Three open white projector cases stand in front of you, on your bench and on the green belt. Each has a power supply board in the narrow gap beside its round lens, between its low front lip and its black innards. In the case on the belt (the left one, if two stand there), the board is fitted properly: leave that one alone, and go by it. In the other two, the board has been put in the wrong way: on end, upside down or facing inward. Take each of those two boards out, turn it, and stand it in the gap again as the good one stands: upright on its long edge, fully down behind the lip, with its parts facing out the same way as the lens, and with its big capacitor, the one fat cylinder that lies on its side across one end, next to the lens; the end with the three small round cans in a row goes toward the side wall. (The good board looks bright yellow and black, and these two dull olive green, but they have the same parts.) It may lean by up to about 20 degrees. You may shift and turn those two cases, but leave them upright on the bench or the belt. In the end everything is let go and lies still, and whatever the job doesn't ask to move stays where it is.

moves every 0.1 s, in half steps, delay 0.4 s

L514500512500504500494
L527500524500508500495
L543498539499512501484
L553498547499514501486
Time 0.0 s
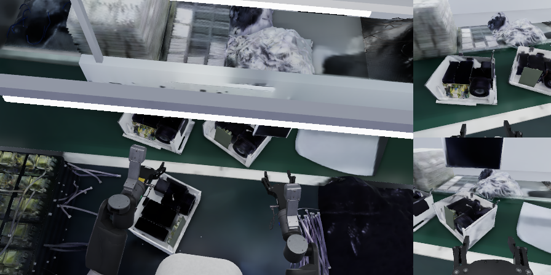C564 R566773356494525597600501506070e567766211 L460775367521559578597501474070e425766244

L553496549500514500491
L551498548500514500485e491486567
L553498549500514500487e491482570
L550500552500514503492
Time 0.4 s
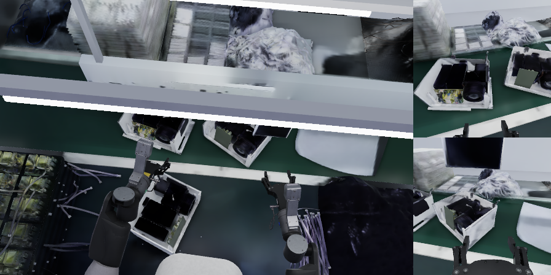C564 R566773356494525597600501506070e567766211 L467776372525560576595501468058e425766251

L531498531500508503500
L528504534501506501494
L541512546500510500494
L550514552497514500500e502474565
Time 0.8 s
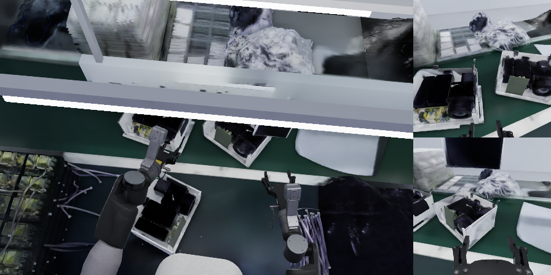C564 R566773356494525597600501506070e567766211 L476776381532560573592500460041e424764263

L547514555499512501495e502470565
L540518556500512503500
L541522555500512500500
L525512534
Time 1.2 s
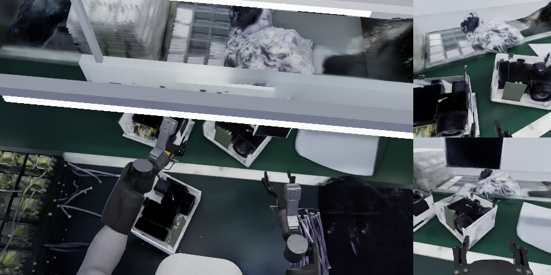C564 R566773356494525597600501506070e567766211 L486778390538561570588500452035e426761274

L525510528499506501500
L531512534499508501500
L529510536500506500500
L524508530500506500500
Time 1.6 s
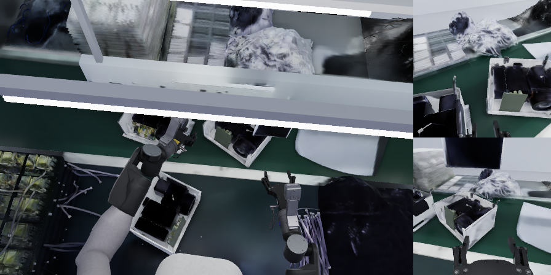C564 R566773356494525597600501506070e567766211 L494782400543561567584500445031e428755286

L520508522
L513502515
L514502509500504500500
L512502511
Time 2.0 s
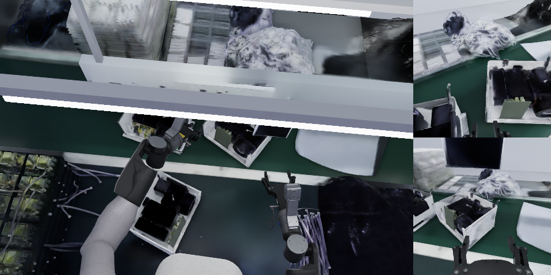C564 R566773356494525597600501506070e567766211 L499785407546561564581500442031e431752292

L511504512
L512504511500504500500
L514504509
L511502512
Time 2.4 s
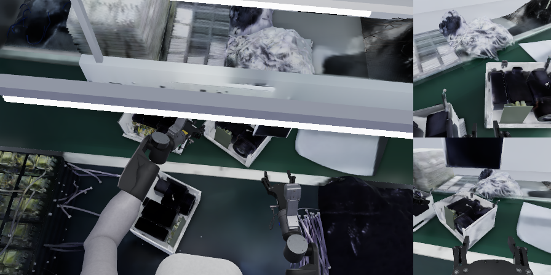C564 R566773356494525597600501506070e567766211 L501786410547562563580500440031e434750295

L510500505
L504498502
hold
hold
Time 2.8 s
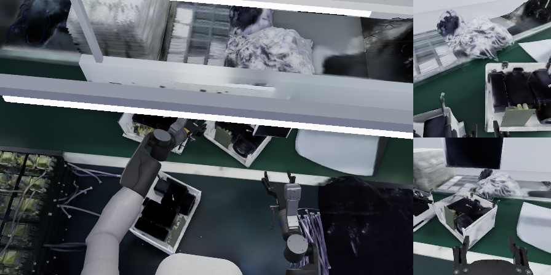C564 R566773356494525597600501506070e567766211 L503787412548562562579500439031e435749297

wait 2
L511508509500502500494
L518518516500502500494
L520522519499500499494
L519520518
L516516515
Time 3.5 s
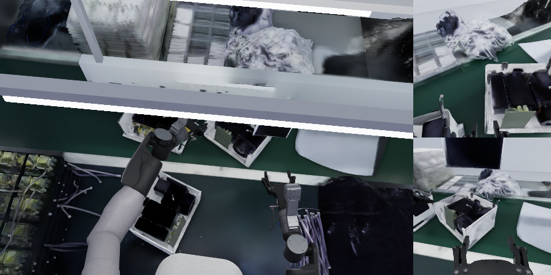C564 R566773356494525597600501506070e567766211 L504787413549562562579500438029e437748298

L511512512
L508510509
L508508509
L510508508
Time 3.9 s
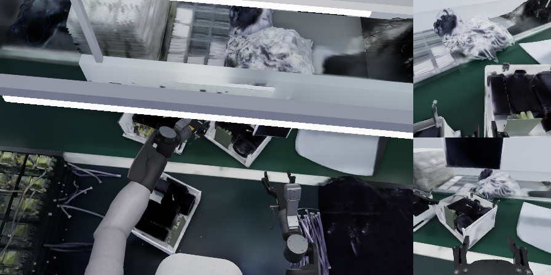C564 R566773356494525597600501506070e567766211 L507791416549561562579499438023e441746301

L508508506
L507508507
L508508509
L505504506
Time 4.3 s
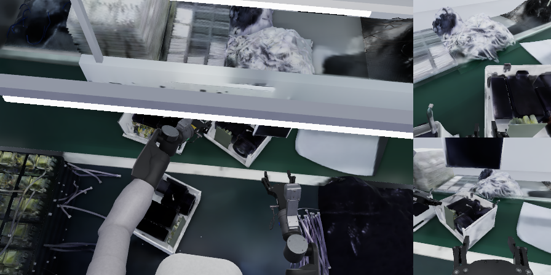C564 R566773356494525597600501506070e567766211 L509793418549562562579499438023e445744303

L503502500500500500477
L500500500500500500477
L500500500500500500489
L499500501500500500494
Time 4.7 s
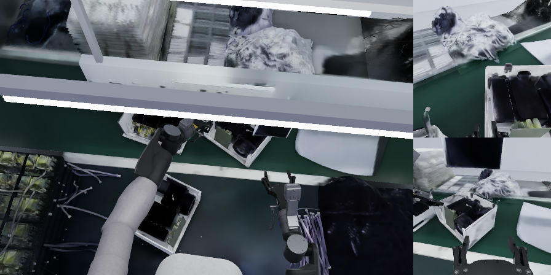C564 R566773356494525597600501506070e567766211 L510795420549562562579499438023e447742304

L499500501500500500494
L499500501500500500494
hold
hold
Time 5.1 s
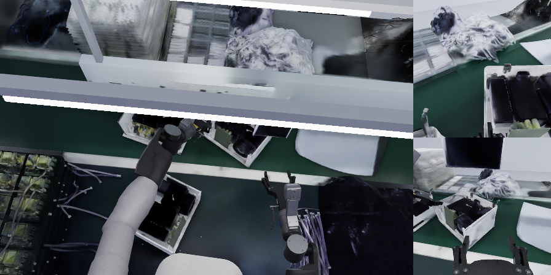C564 R566773356494525597600501506070e567766211 L511795420549562561578499438007e447742305

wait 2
L497500497501498501494
L495500494501494501494
L491500484500490500494
L488500478500486500494
L483500469500482500494
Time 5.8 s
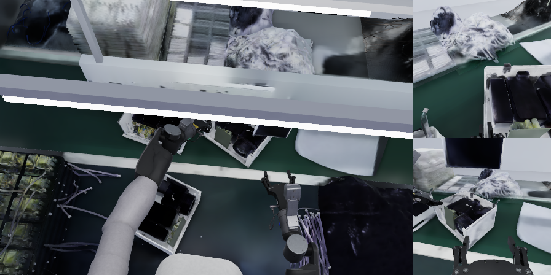C564 R566773356494525597600501506070e567766211 L511795420550562561578499438007e447743304

L481500464500478500494
L479500459501476499494
L479500459501476499494
L482500457499476499494e501536453
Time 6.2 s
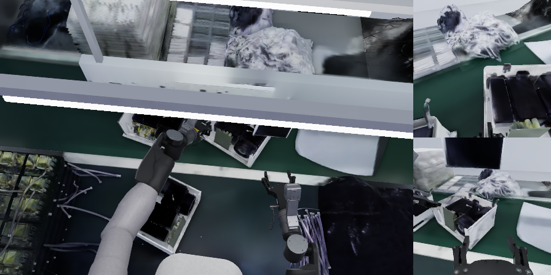C564 R566773356494525597600501506070e567766211 L510795416544562565583500444007e446748300

L482502457499476499494e504530456
L482502457501476501494
L482502459500478500495
L487502474500486500494
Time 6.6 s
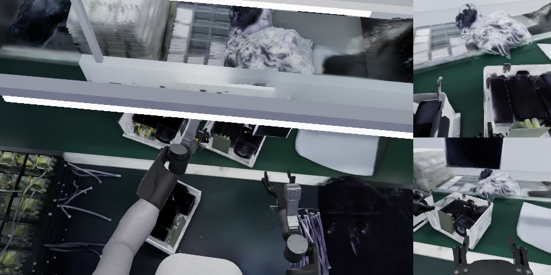C564 R566773356494525597600501506070e567766211 L506795409534562571590500457007e445756291

L488502478500488500495
L486502475500486500495e498510480
L484502477500486500495e494508484
L486502488500492503495
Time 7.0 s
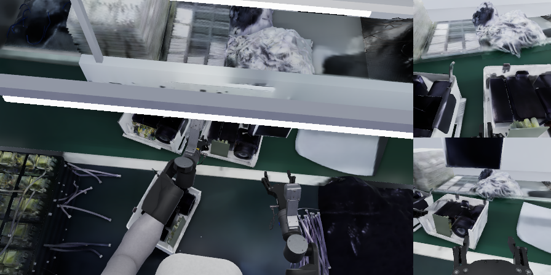C564 R566773356494525597600501506070e567766211 L503795401521562576596500473006e448761282

L486502491500492503495
L484502488501490501495
L484502488501490501495e490504492
L483502491499490501495e487500498
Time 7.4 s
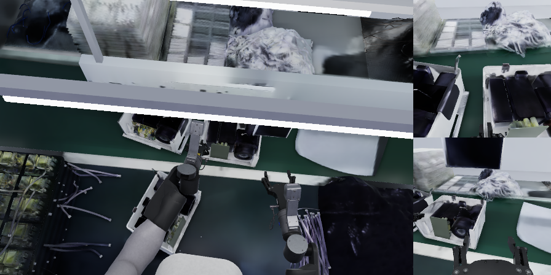C564 R566773356494525597600501506070e567766211 L502795396516562577598499481006e449763278

L482502492500494503495
L482502492500494503495
L483502496500494503495
L486502499
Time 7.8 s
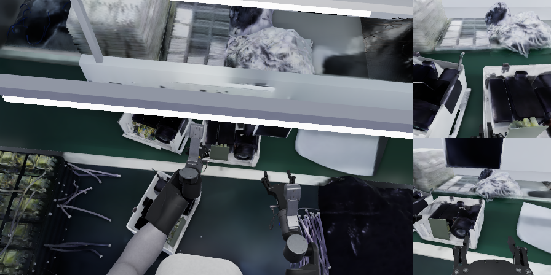C564 R566773356494525597600501506070e567766211 L501795393512561578599499486006e449764276

L486502502
L486502502
L486502502
L486502502
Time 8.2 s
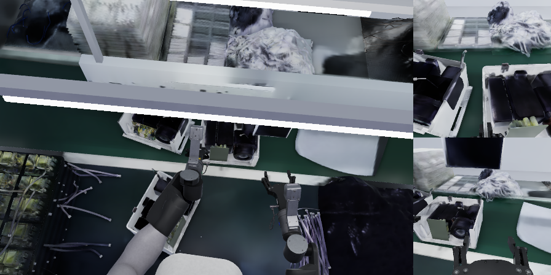C564 R566773356494525597600501506070e567766212 L501795392510562578599499488006e448764276

L486502502
L487502501
R494502503497496497500 L489502502501498501514
R488504505493492493500 L490502501501498501505
R478504514491484484500 L494502500499498501509
R469502520488480478500 L503500497500500500500
R468504521484478477495 L504490486499502499508e480498505
R465502521484476477495 L506482473499504499506e475500499
R468500524486476475495 L495462464503504500505
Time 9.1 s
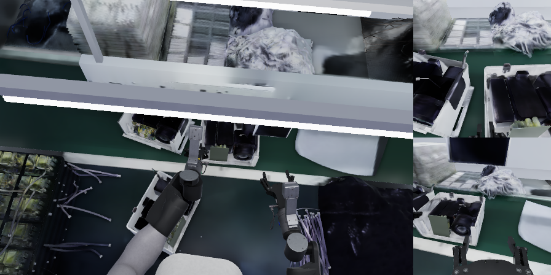C564 R564774356490529595599498511070e570766214 L499795392509562578599499489014e448765275

R468502524486476475500 L487458450
R482496516494486484500 L490474466
R486496515495488488500 L479480473499506499506
R479506513489486485500 L460474471499510499506e444498483
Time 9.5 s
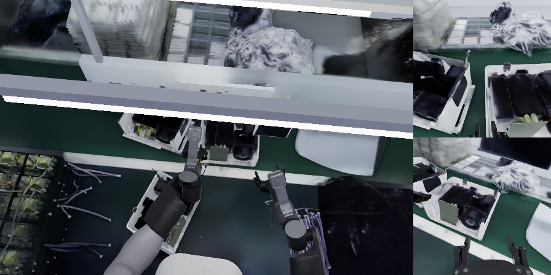C564 R558776359482541589596486525066e579766222 L499793390508562578599500490021e446764275

R481502517491486484500 L452468471501508499500e437496481
R479500516491484484495 L450468472501508499507
R481502515491484484495 L449470470500508500506
R481500517491484484500 L445470472500508500500
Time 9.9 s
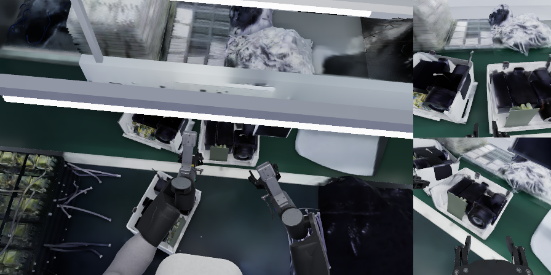C564 R553777362477551583589478539064e587764232 L495787382510562578599500488025e441766270

R481502517490484482500 L446470470500508497507
R482500519491484481500 L444468470500508500507
R481498517492484483500 L445470469500508500500e420468480
R475500520488482481495 L450470472501506499500e417462483
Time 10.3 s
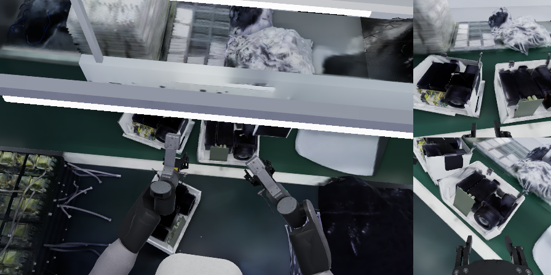C564 R548779364474560575581472551060e593761242 L483780377514562577599500483034e429765266

R472504523484478477495 L449472476501506501500
R472500528486476475495 L474484483
R474498528487478474500 L492496491
R473498527487478474500 L506502495e477482507
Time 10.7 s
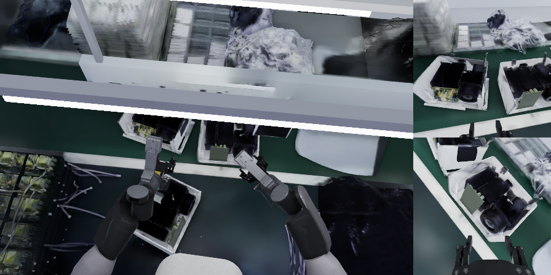C564 R542781367473571565569467564059e598754256 L470773370519562576597498477040e415761260

R467498527487476477500 L507502496e473478511
R469498528487476477495 L504500499
R469500528486478475495 L506502497
R467500527486478475495 L509502498
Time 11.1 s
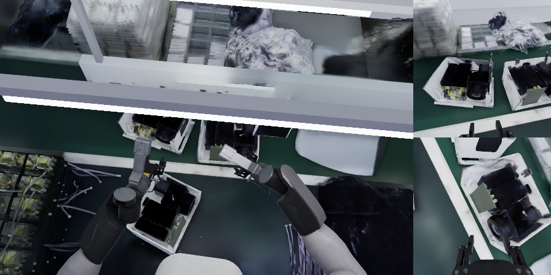C564 R536783370477583551551466579054e598744274 L464770368520562576597499476040e407756258

R469498525488480478500 L506502497e484484509
R481496520492486485500 L504502499e480482510
R484496515495488488500
R487500512495490488500
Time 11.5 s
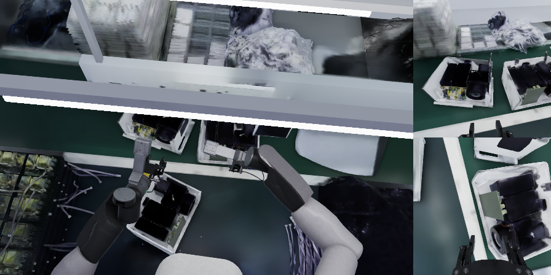C564 R530785374484592537531470590049e593733289 L464770368520562576597499476040e404754259

R485500511493490490500e472458528
R488500511495492491500e473454527
R496496514498494491500 Le485484508
R491498511496492493500 Le485484508
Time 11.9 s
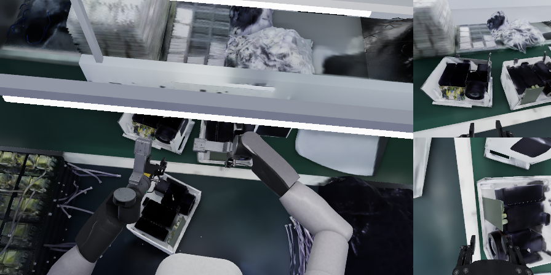C564 R525786377490595529518473595047e585725298 L465770368520562576597499475040e402752260

R488500508495492491500
R490498507496494493500
R496498504e490478509
Re501482504
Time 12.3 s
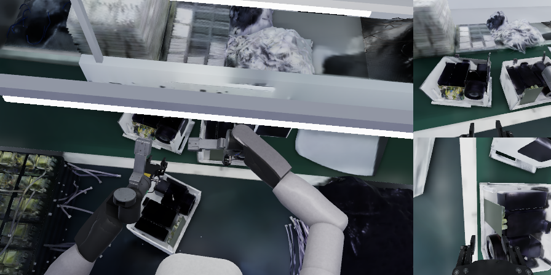C564 R523787378494597524511476597047e580719302 L465770368521562576597498475040e401751260

R505496506
R503498503
hold
hold
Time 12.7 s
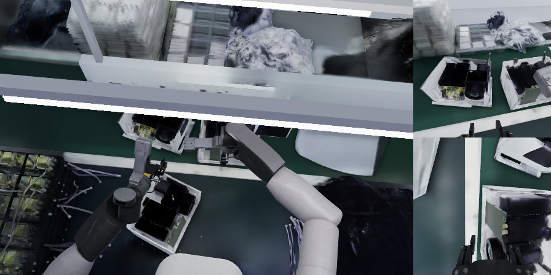C564 R521787379496598521506479598047e576716304 L465770368520562576597499475040e400751261

hold
R500502506
R501506510
R500504508500502500500
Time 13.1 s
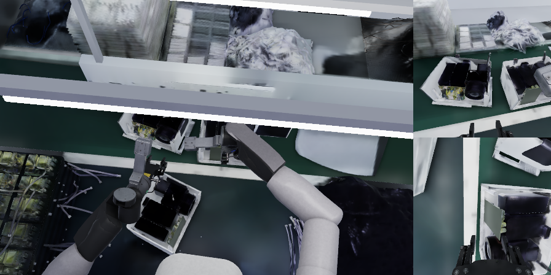C564 R522787379497598522506478597047e576715304 L465770368520562576597499475040e400750261

R498506507
R498508510e491486505
R498508510e491484505
R505504514503502497500
R501506516
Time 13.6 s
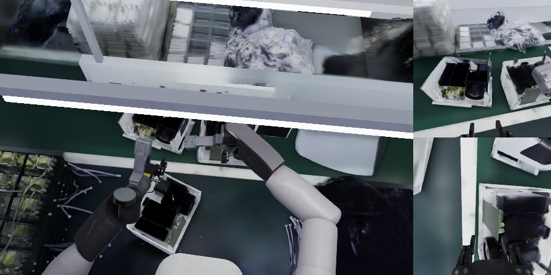C564 R522787381497598522507478597047e575715305 L465770368520562576597499475040e400750261

R499508511
R500510508
R500510508
R500510508
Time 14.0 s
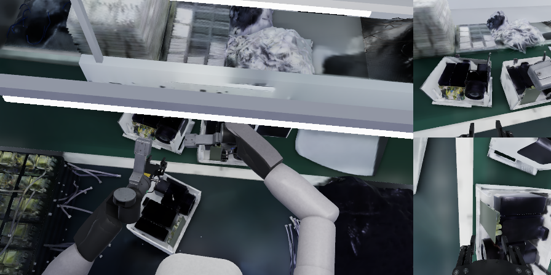C564 R522789383497597522508478597047e573713306 L465770368520562576597499475040e400750261

R498510510500502500500e487490504
R498510510e486490505
R504504513
R501506510
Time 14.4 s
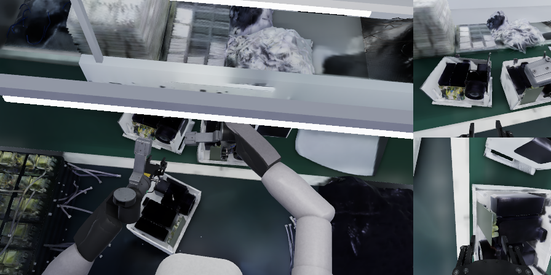C564 R522790385497597523508478597047e570713306 L465770368520562576597499475040e400750261

R498512507
R498512504
R499514501
R499516501
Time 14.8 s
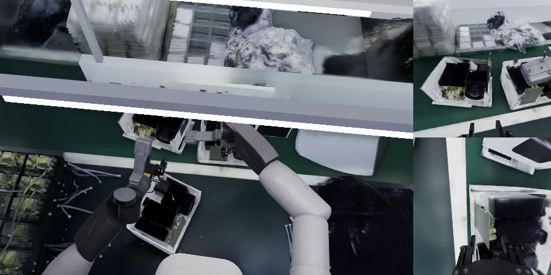C564 R522792387498597523509478597047e568713307 L465770368520562576597499475040e400750261

R499514499
R499512499
R500510500
R500512500
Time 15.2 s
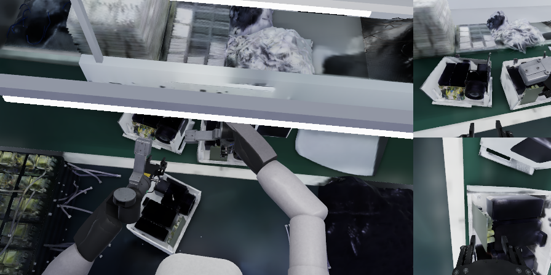C564 R522793389498597523509477597047e566713307 L465770368520562576597499475040e400750261

R499512501
R499512501
R500512500
R500512500
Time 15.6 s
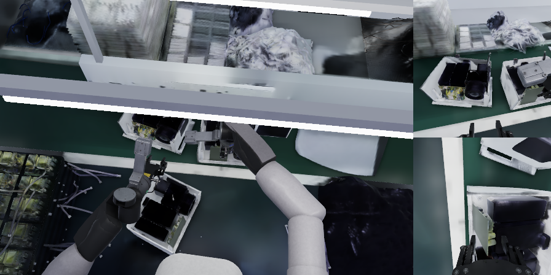C564 R522795389497597523509478597047e565714307 L465770368520562576597499475040e400750261

R500510500
R500510500
R500500500
R500500500
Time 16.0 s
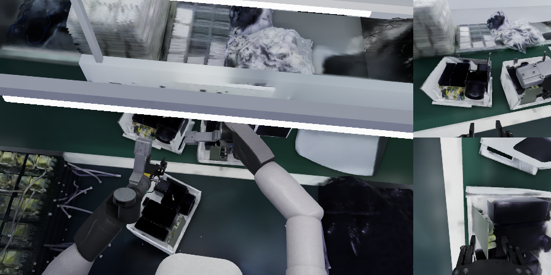C564 R522797389497597523509478597047e564715307 L465770368520562576597499475040e400750261

hold
hold
hold
hold
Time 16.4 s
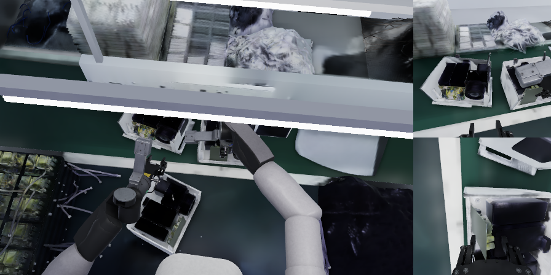C564 R522797390497597523509477597047e563715307 L465770368520562576597499475040e400750261

R500500494500500500495
R501498489501502499495
R502498487501502499492
R501500486500500500494
R502500490
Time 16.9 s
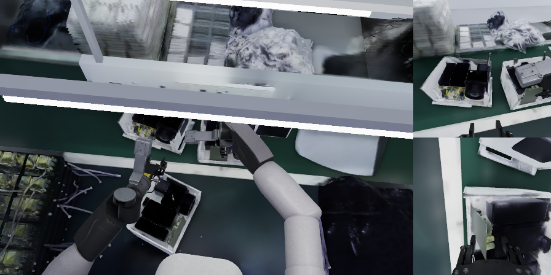C564 R522797390497597523509478597047e562715307 L465770368520562576597499475040e400750261

R502500490500500500494
R501502486500500500494
R501502489
R499504490
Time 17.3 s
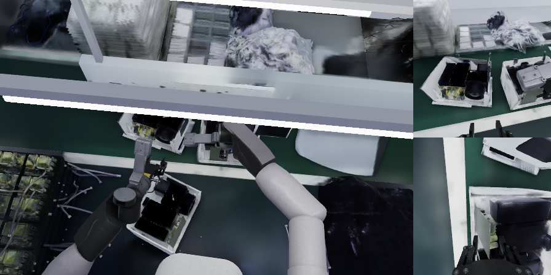C564 R521796387498597523510477597038e566715307 L465770368520562576597499475040e400750261

R501506489
R500506492
R500506492501500501495
R500506492501500501495
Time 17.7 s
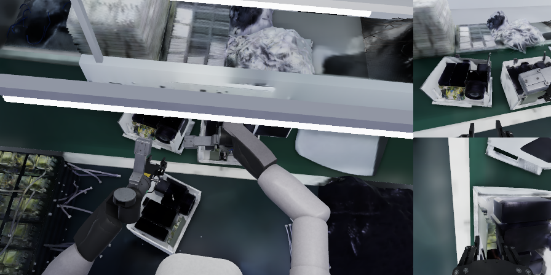C564 R521796385498597523509477597032e568715306 L465770368520562576597499475040e400750261

R500504492499500501470
R500500497499502501472
R500500500500502500476
R500500500500500500476
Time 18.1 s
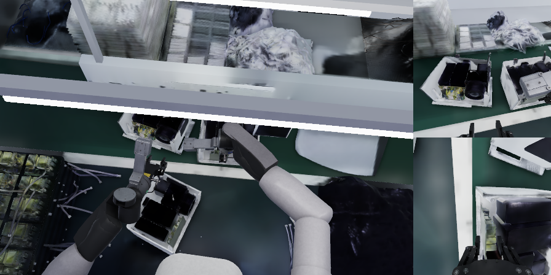C564 R521797383498597524509477597030e570716306 L465770368520562576597499475040e400750261

R499500501500500500476
hold
hold
hold
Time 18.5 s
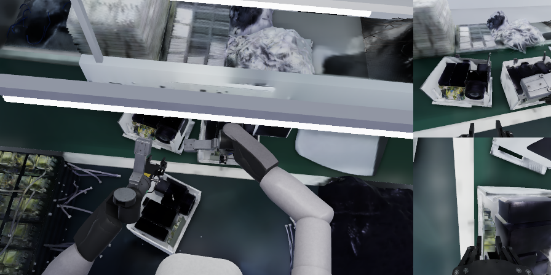C564 R521798383498597523509477597025e571716305 L465770368520562576597499475040e400750261

hold
R500490500 L504496499499500499500
R500480500 L509494498497500494500
R500458494 L517488498498500489500
R500442492 L524486497497498484500
R500434479 L524486497497498484500
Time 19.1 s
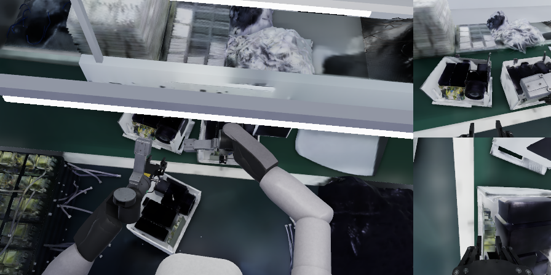C564 R521798383498597523509477597025e571716305 L465770368520562576597499475040e400751261

R497434467 L523484498498500486500e507506505
R499446469 L516486499498500489500e504502504
R497448470510498505490 L518486500498498489500
R497446467515498508490 L524484497497498484500
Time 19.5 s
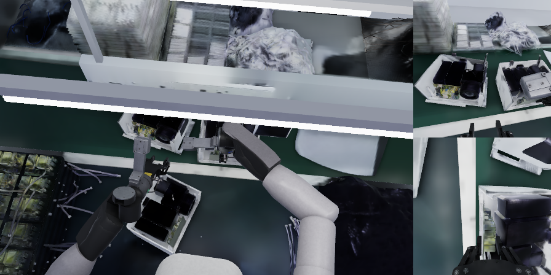C564 R521790380498597523510478597025e574712305 L468769367525562574597490476040e402752261

R499460474522496512490e567500470 L529482496497500481500
R501474489529494514490e567520464 L526482499497498481500
R506486489532494514490 L526484499497498481500
R503488489530496516490 L527482497497498481500
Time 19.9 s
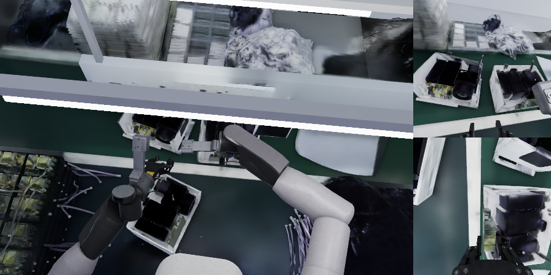C564 R520779373497596527510474596025e583709303 L472767366530562573595480477040e404754262

R504490486529496517490 L526482496495498483500
R502490490529494517490 L526482496495498483500
R503492489529494517490 L526482499497498481500
R503490489530496516490 L527482497497500481500
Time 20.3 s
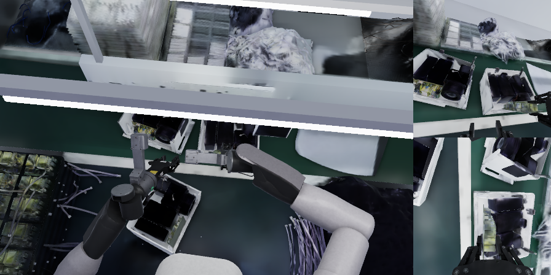C564 R519773372487588545509456589025e594712297 L477764366537560571593469478040e407756262

R505492488530496516490 L527484497495500483500
R504492486530496516490 L526484499495498483500
R505492488529496514490 L526484499497498481500
R503492489528494516490 L524484497495498480500
